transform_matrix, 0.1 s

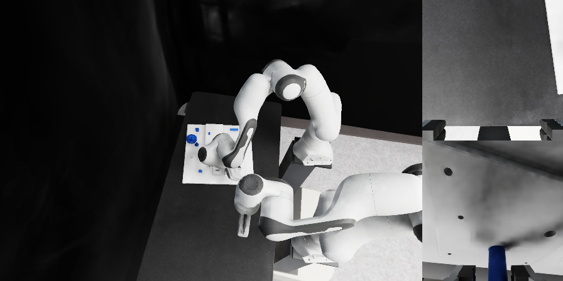R 370 -75 43, -62 -29 -73, 43 -90 -1, 29. L 324 256 301, -4 0 -100, 0 -100 0, 78. Camera 400 562 1298, 10 -52 -85, -98 -18 0
right matrix: 0.659 0.425 -0.621 0.370 0.314 -0.905 -0.287 -0.075 -0.684 -0.005 -0.729 0.043; gripper: 0.029
left matrix: 0.999 0.001 -0.041 0.324 0.001 -1.000 0.000 0.256 -0.041 0.000 -0.999 0.301; gripper: 0.078

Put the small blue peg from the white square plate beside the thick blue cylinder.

right matrix: 0.652 0.422 -0.629 0.371 0.304 -0.906 -0.293 -0.079 -0.694 0.000 -0.720 0.077; gripper: 0.031
